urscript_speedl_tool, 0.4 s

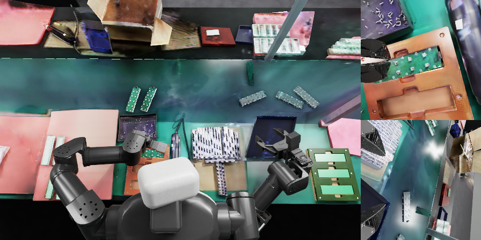R 396 1100 349, -33 56 76, 92 1 39, 92. L -212 1282 309, -7 100 3, -31 0 -95, 4. Camera 1337, -1 94 35, 100 1 0

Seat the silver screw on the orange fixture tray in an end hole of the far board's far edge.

speedl(in_tool([0.000, 0.000, 0.000, 0.00, 0.00, 0.00]), a=5) # right
rq_move(0) # right
speedl(in_tool([0.001, 0.003, 0.004, 0.00, 0.00, 0.00]), a=5) # left
rq_move(255) # left
